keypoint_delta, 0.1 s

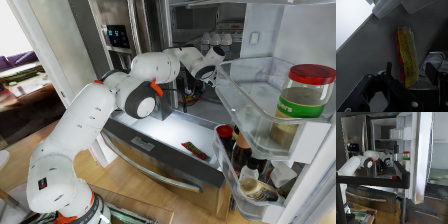R 102 515 926, -32 85 43, -4 -46 89, 62. Camera 862, -6 57 82, 99 11 0

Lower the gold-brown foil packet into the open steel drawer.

R506496502499500507499496505
